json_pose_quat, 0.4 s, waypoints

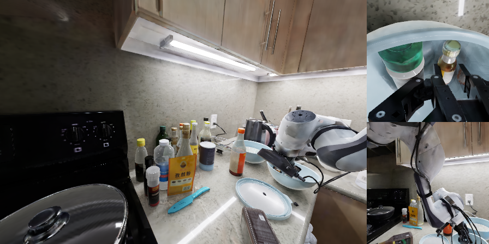R 544 -304 47, 18 -46 -87, 97 -8 24, 27. Camera 378 394 393, 81 -54 -21, -55 -84 3
{"arm": {"position": [0.544, -0.304, 0.047], "rotation": [0.240, 0.731, 0.633, -0.086], "gripper": 0.027}}

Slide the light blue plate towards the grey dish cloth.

{"arm": {"position": [0.532, -0.272, 0.122], "rotation": [0.235, 0.720, 0.650, -0.066], "gripper": 0.033}}
